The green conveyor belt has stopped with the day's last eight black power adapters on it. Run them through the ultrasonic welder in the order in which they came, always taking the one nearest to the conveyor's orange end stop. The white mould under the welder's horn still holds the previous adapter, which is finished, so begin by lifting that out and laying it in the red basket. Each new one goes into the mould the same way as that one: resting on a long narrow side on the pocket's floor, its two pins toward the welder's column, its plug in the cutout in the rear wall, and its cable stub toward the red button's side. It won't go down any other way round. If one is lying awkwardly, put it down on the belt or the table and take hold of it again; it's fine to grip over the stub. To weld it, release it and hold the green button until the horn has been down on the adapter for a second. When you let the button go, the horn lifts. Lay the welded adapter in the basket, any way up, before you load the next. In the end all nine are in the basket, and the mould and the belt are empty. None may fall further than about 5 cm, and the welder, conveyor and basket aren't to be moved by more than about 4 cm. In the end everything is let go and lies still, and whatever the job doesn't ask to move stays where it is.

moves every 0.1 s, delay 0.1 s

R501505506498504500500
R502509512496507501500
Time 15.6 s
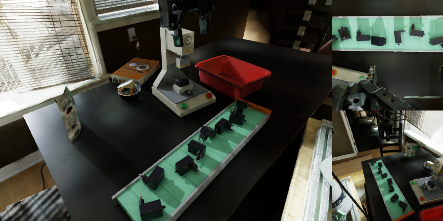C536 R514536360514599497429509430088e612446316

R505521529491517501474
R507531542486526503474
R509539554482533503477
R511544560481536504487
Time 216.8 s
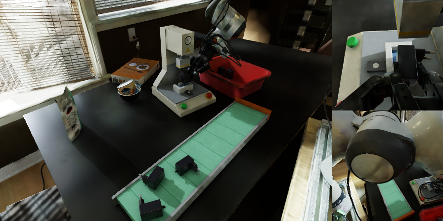C536 R522605463434564461449500586028e595496393

R501499498
R501500498
R501500498
R501500498
R501500498
R501500498
R501500498
R501500498
R501500498
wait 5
R498498499
R497499497
R492500494501498500490
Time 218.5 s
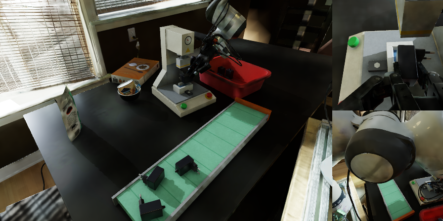C536 R522605462434564460449501586028e595496392

R487501491501497500490
R486502491501497500490
R487502492501497500490
R492502496
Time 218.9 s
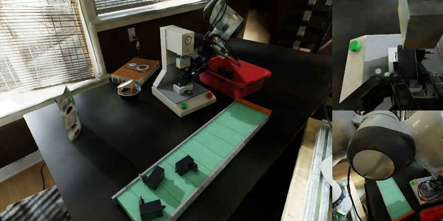C536 R518605459435564458446501584028e593496392

R496502499
R499502501
R500502502
R500502502
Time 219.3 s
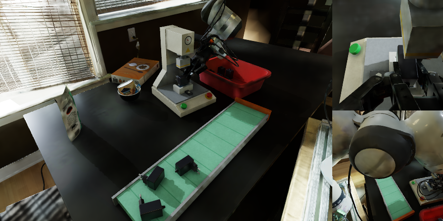C536 R518605458436564458446501584028e593496392

R500502502
R500503502
R500505502
R500508501
R500512501
R499515501
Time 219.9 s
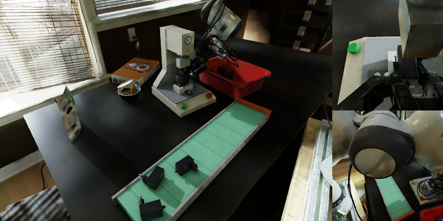C536 R517606459436564459446500584028e593496392

R498517502
R497516502
R496515502
R497513502
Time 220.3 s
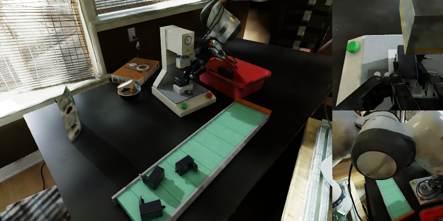C536 R517608458436565459447500585028e592497392

R498512502
R499510502
R499509502
R499507502
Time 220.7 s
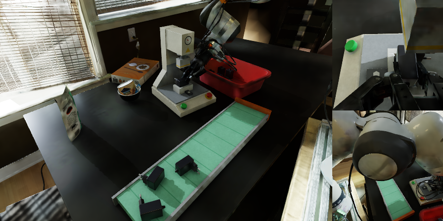C536 R517610458435564459446500584028e592498392

R499504502
R499504502
R499504502
R499504502
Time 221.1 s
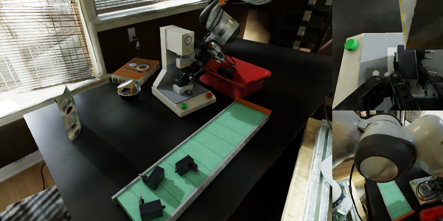C536 R517610458436564458446500584028e592499393

R499504502
R499504502
R500502501500500500520
R500500500500500500520
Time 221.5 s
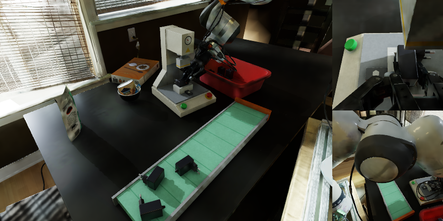C536 R516610458436564458446500584028e592499393

R500500500500500500520
R500499500500500500512
R504494503
R507490506
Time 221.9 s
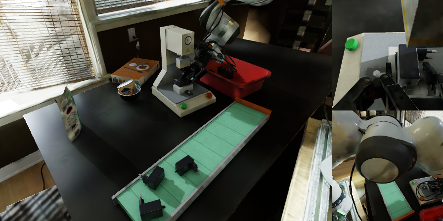C536 R517611458436564458446501584047e593499393

R517482509
R526474511
R541471498500500499500
R553469484501500498500
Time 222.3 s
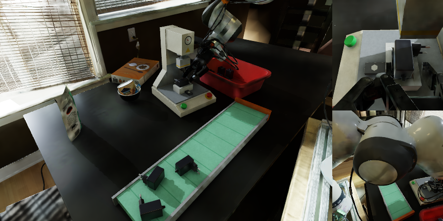C536 R521608462435564459446499584047e595497393

R560471460501499496460
R563473439502499494460
R554475421503499493460
R545477410504500491466
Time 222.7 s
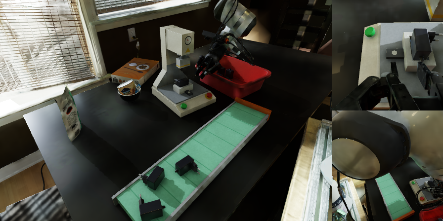C536 R537603454437566460446499584025e600486387

R520483403506500489475
R499489400508501486484
R471507418511501484493
R451522437512501483500
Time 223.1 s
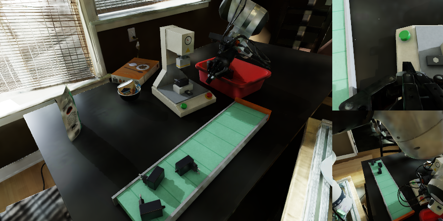C536 R538603431446575463443500582000e598471376

R445531461510503485500
R447536480507504488500
R459534494504505492500
R470534504503505495500
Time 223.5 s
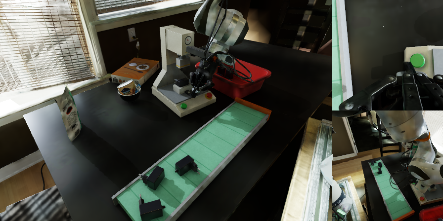C536 R518614420458586470442499581000e587471371

R482530511501505497500
R489526514500505498500
R493523514500505499500
R495521513500505499500
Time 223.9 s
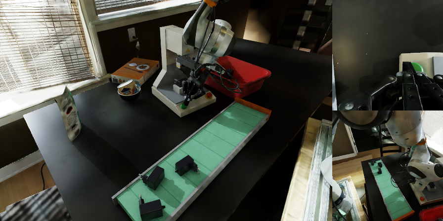C536 R515622422458586471443499582000e583476375

R496517510500504499500
R496515510500504499500
R497512509500504499500
R497511508500504499500
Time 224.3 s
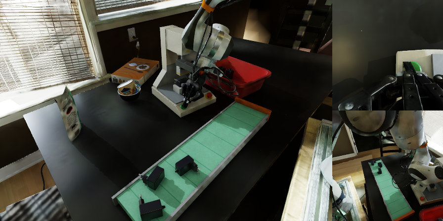C536 R514624422458586471443500582000e582478376

R497511508500504499500
R497511508500504499500
R497511508500504499500
R497511508500504499500
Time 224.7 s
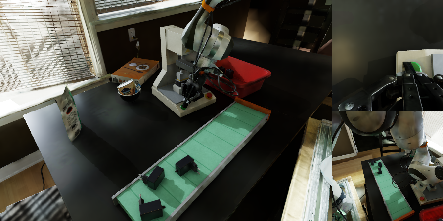C536 R514624422458586471443500582000e582478376

R497511508500504499500
R497511508500504499500
R497511508500504499500
R497511508500504499500
R497511508500504499500
R497511508500504499500
R497511508500504499500
R497511508500504499500
R497511508500504499500
R497511508500504499500
R497511508500504499500
R497511508500504499500
R497511508500504499500
R497511508500504499500
R497511508500504499500
R497511508500504499500
R497511508500504499500
R497511508500504499500
R497511508500504499500
R498507507500504499500
R499502505500504499500
R502490501500504499500
R506478497500504499500
R518462493500504499500
R531448488500504500500
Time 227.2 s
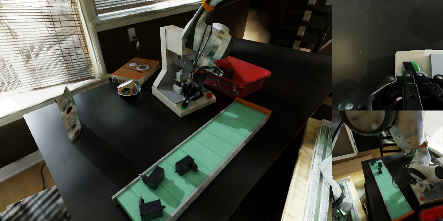C536 R514620423458586472443499582000e584475374

R556443488498503501540
R577442489496503502540
R589447501494502505540
R593454511493501508540
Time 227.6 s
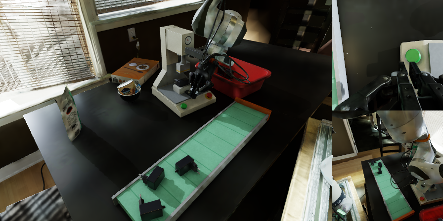C536 R529609424455585471445499583021e591468370

R568464531492501511540
R540473546491500513533
R501485557491500513524
R471498564492499512516
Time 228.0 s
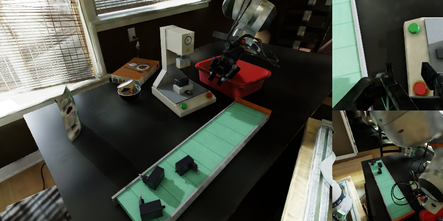C536 R547598437445576466447499585055e600468373

R452510563492498510507
R442517562492499509500
R443519553492500507500
R448519545493501506500
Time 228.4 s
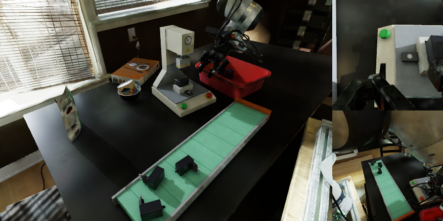C536 R531601455438568461444497583063e599484386

R458518530494501504500
R465517518495501502500
R471515506496502500500
R475514498496502500500
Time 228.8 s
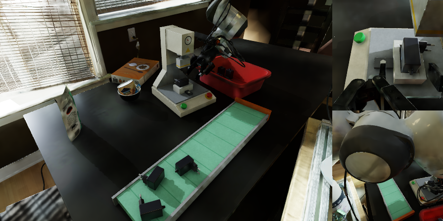C536 R522608459436565458444498583063e596496393

R480509496497502499500
R485505497498502499500
R490501501498503499500
R494498503499504499500
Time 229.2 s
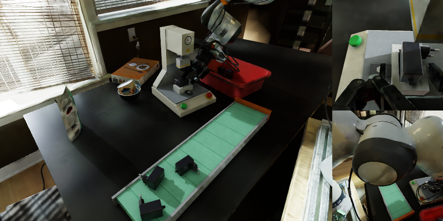C536 R518611458437564457443499582063e594499393

R495497504499504499500
R496497503499504499500
R496497503499504499500
R496497503498504499500
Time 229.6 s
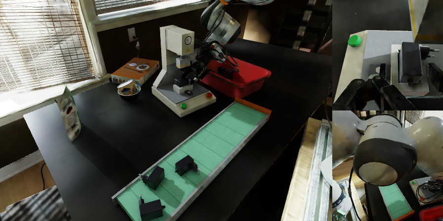C536 R518611458436564457444499583063e594499393

R496497502499503499460
R496497501499502499460
R498498500500501499460
R500499500500500500460
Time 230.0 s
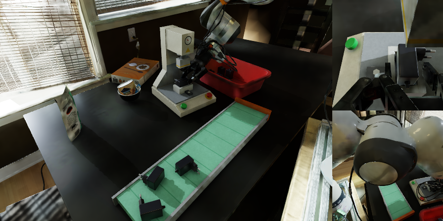C536 R516610458436564458446500584036e593499393

R502499500500500500460
R503499500500500500468
R503499500500500500472
R503499500500500500472
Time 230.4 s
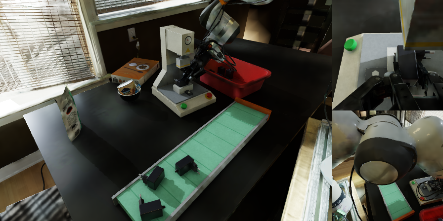C536 R516610459436564458446500584028e593499393

R503499500500500500472
R502499499
R502499499
R502499499
R502499499
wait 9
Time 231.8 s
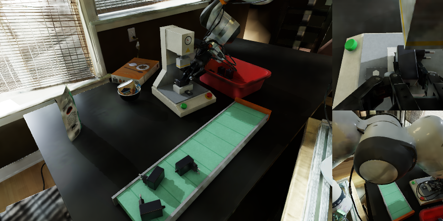C536 R517610458436564458446500584028e593499393

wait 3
R501498500
R501496500
R501490500
R501484500
R506480498
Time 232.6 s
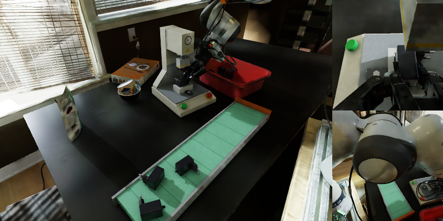C536 R517609459436564458446500584028e594497392

R511477496500500499490
R531478487500500498490
R548479477501499497490
R566476477502498495490
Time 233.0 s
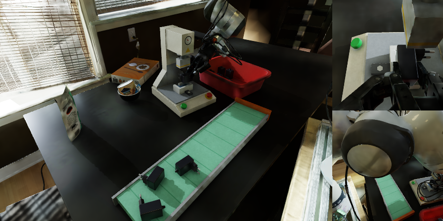C536 R528602459437567461447499585028e597488389

R577472479504498492490
R578463493507498488490
R573456505509498485490
R563452521511497481490
